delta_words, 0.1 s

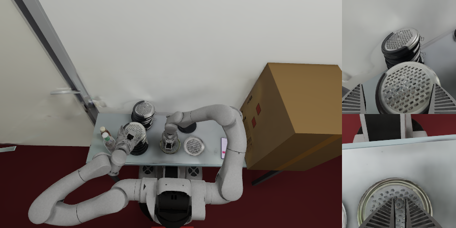R 17 1259 514, -3 100 0, -99 -3 11, 18. L -218 1074 529, 3 62 78, 86 38 -33, 119. Camera 1295, 2 85 53, 100 -3 0

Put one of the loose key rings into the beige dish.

R right 5 down 4 away 24 ccw 5 tipright 2 close 3
